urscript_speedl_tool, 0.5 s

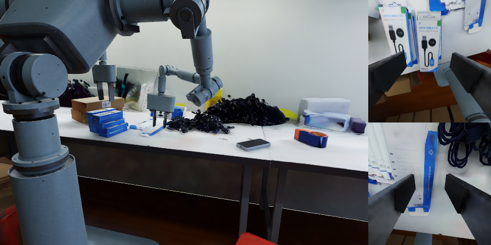R -139 345 1206, -9 100 4, 96 9 -27, 54. L -412 186 1163, 1 100 1, 82 0 -57, 80. Camera 382, 0 26 96, 100 0 0

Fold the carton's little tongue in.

speedl(in_tool([0.028, -0.036, -0.007, -0.03, 0.00, 0.00]), a=5) # right
rq_move(129) # right
speedl(in_tool([0.000, 0.000, 0.000, 0.00, 0.00, 0.00]), a=5) # left
rq_move(22) # left
